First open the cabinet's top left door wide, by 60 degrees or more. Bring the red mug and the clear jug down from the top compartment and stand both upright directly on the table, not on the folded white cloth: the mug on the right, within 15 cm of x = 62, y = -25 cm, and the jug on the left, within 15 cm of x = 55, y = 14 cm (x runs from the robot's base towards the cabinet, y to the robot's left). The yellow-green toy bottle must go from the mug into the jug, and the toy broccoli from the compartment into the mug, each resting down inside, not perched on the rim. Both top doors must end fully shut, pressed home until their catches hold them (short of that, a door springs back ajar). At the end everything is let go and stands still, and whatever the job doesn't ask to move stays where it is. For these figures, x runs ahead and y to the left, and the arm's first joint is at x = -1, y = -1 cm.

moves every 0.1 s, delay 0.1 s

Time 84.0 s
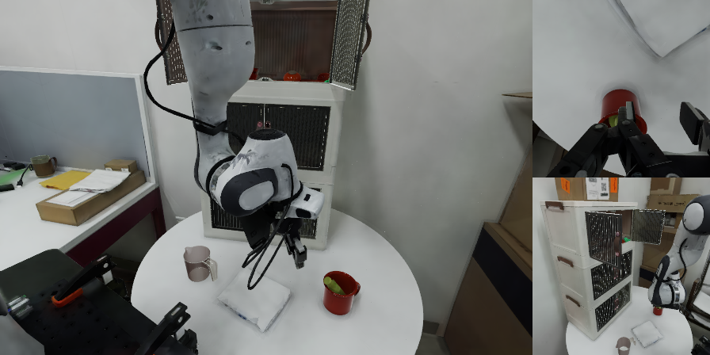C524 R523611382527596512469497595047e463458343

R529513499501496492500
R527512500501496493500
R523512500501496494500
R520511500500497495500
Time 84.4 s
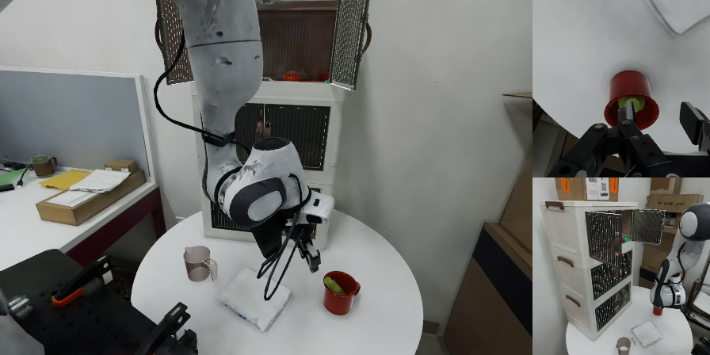C524 R530613381533593513468499595047e465462345

R517510500500497496500
R514509501500497496500
R513509501500497496500
R512509501500497496500
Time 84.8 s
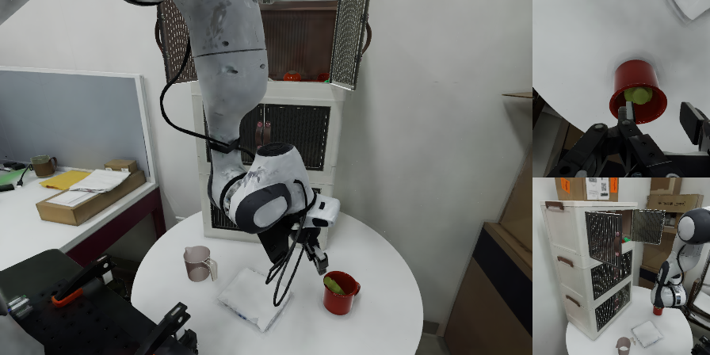C524 R534614381536592513468500595047e466464345

R512509501500497497500
R509508501500496497500
R506507502500496498500
R504507501500497499500
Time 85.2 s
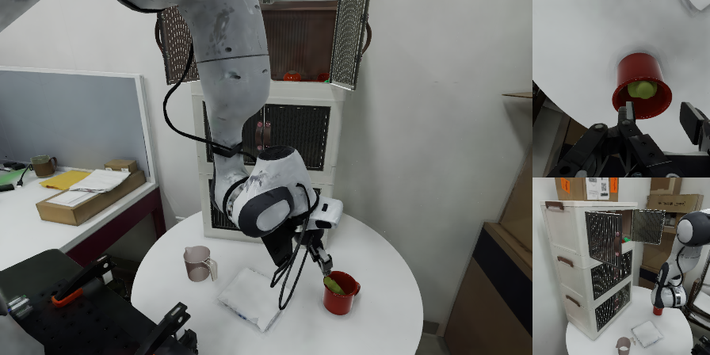C524 R537614381539591513467500594047e467466346

R503507501
R502506501
R502506501
R502506500
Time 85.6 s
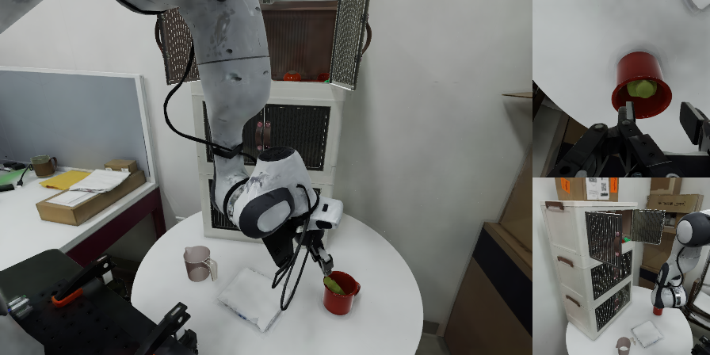C524 R537615381539591514466501594047e467467346

R502505500
R501503500
hold
R499499502
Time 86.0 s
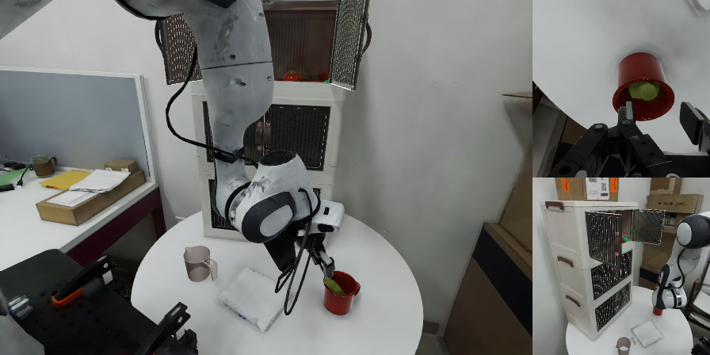C524 R538616380539591514465501594047e468468346

R499498502
R498498502
R498499501
R498499501
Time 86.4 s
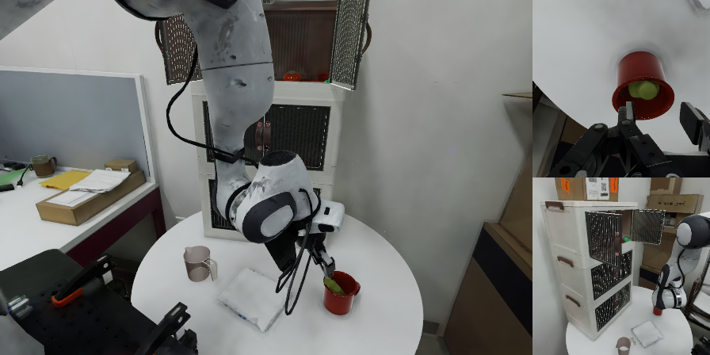C524 R538616381539591514465501594047e468468346

R498499501
R498499500
R498499500
hold
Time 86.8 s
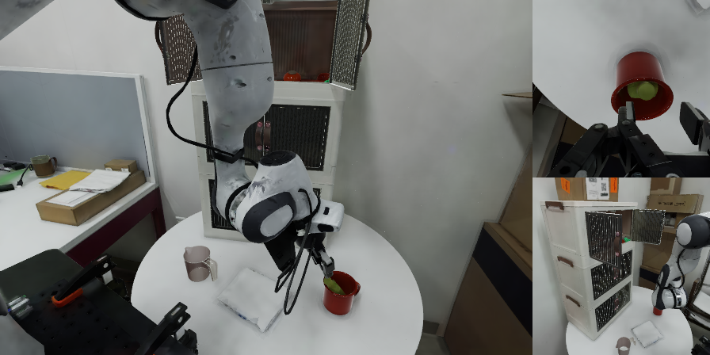C524 R538616381539591514465500594047e469468346

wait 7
R504510499500497501500
R508518499499495501500
R511524499499494501500
R514528499499495501500
R514529502499496500500
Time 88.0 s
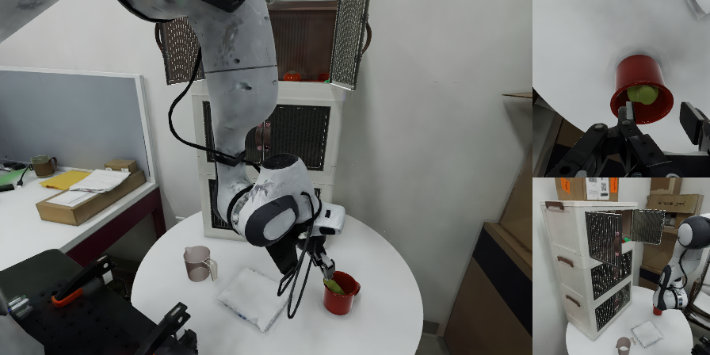C524 R538619380537591515462500592047e471470345

R514527504500497500500
R512523505500497500500
R511520506
R511518505
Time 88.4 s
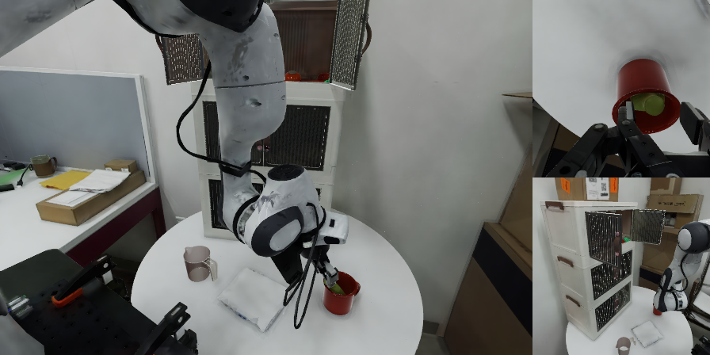C524 R540623381537592516461500592047e474474344

R510518505
R510518504
R509518504
R508516503
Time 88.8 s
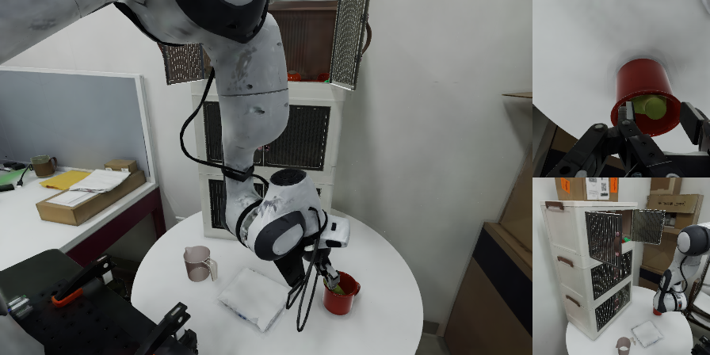C524 R541626381537591516461500592047e475477344

R507513502
R506511502
R506509502
R506509501
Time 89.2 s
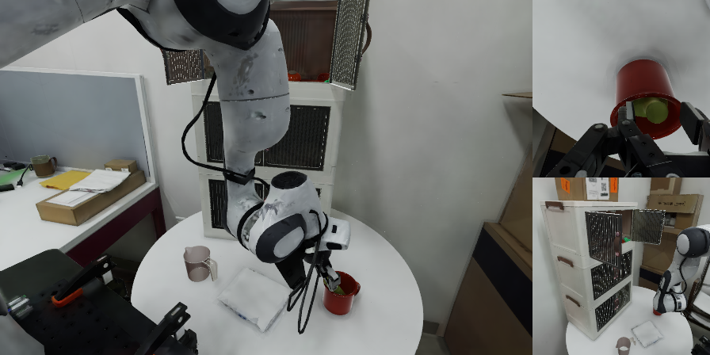C524 R542627382537591516461500592047e475479344

R505509501
R504509501499498500460
R503507500499499500460
R502504501499499500460
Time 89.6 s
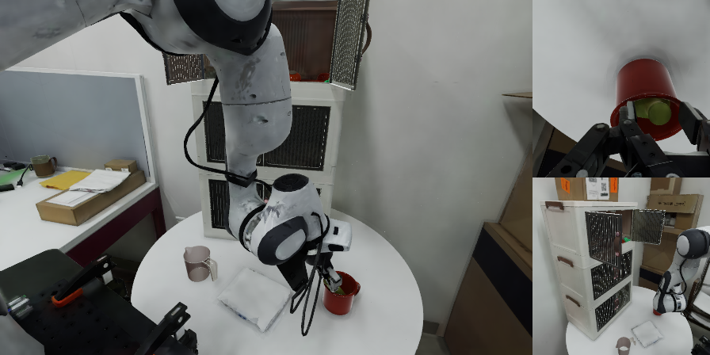C524 R543629382537591516459500591036e476480344

R500501501499500500464
R500499500500500500473
R499498500500500500478
R499498500500500500479
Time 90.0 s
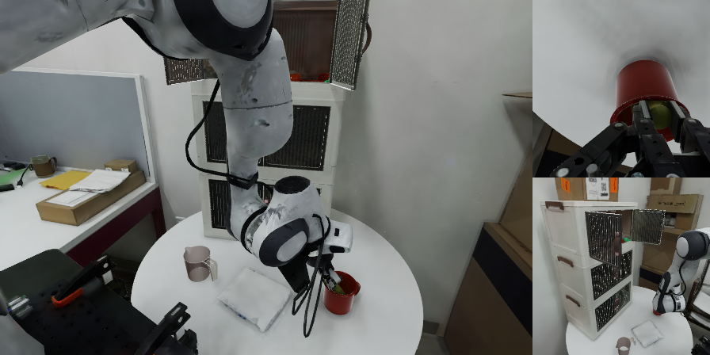C524 R544630382537591516459500591022e476481344

R499498500500500500479
R499498499
hold
hold
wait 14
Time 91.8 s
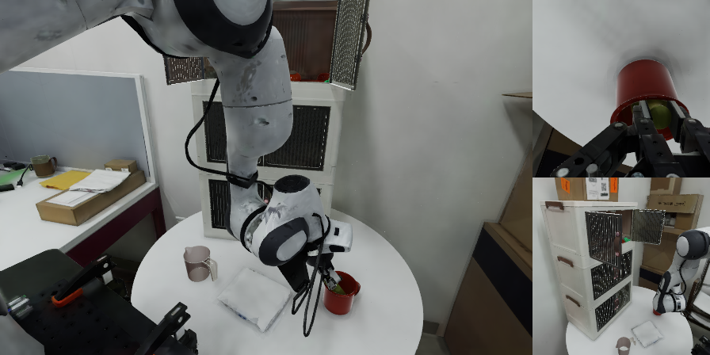C524 R543629382537591516459500591022e476480344

R497482499499500502490
R495464498499500503490
R492447496499500505490
R489437495498500506490
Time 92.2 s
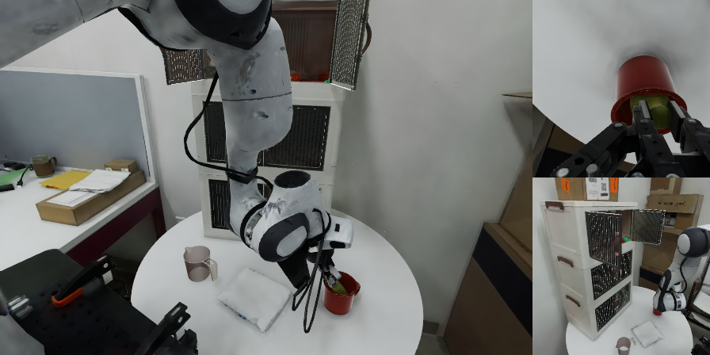C524 R543623382536592516459500591022e474474342

R487432493498500507490
R485432492498500507490
R486452492499500506490
R488472493499500504490
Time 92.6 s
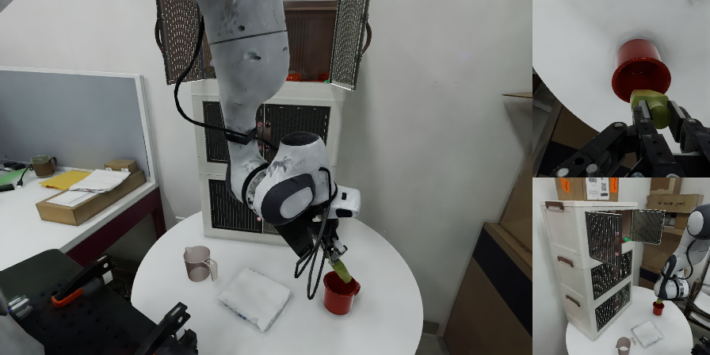C524 R542606382532593515459499591022e470460338

R491490494
R495501496
R498505498
R500504501
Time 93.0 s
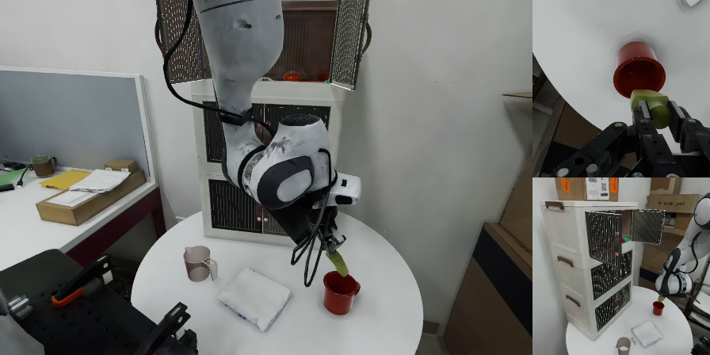C524 R539601380530594515459499591022e467453335

R502503502
R503502502
R503502502
R504501502
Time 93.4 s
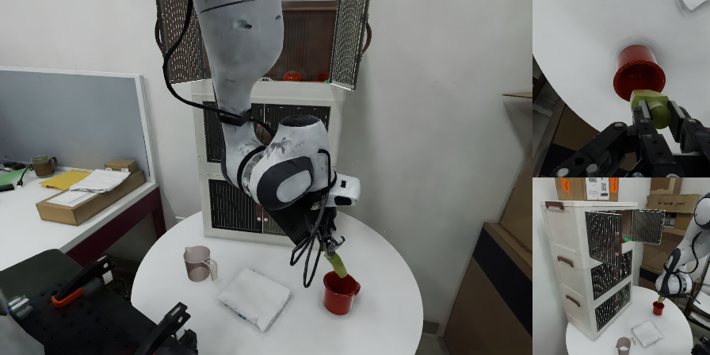C524 R539601379530594514459499591022e467453335

R503501503
R503501503
R502502502
R501502501
